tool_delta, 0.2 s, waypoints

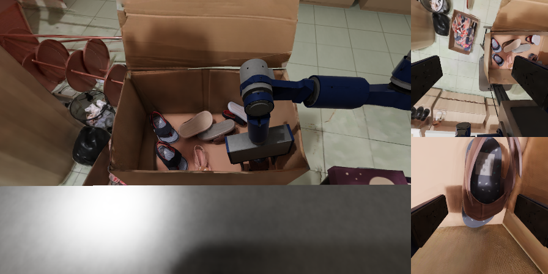R 160 578 204, 22 98 -1, 97 -22 11, 86. L -301 114 379, 4 100 -4, 100 -4 1, 86. Base. Head 0 63. Camera 628, 0 89 45, 100 0 0

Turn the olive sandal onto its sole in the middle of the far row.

R501498466501500500484 L500500500500500500500 B500500500 E500499
